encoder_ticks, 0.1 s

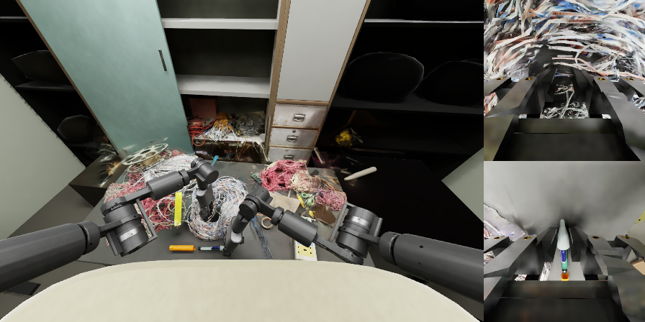R joints -51 107 34 -54 32 77 145, 387 71 20, 1 27 -96, -100 2 -1, 17. L joints -134 -106 145 -37 -28 78 -117, 570 169 17, 0 0 -100, 95 -31 0, 23. Torso joints 185. Base. Camera 115 -1 800, 73 0 -68, 0 -100 0
1463,3265,2429,1431,2411,2919,3697,17,519,845,3698,1625,1728,2936,717,23,185,0,0,2048

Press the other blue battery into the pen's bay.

1463,3265,2429,1431,2411,2919,3697,0,512,839,3696,1642,1726,2929,722,25,185,0,0,2048
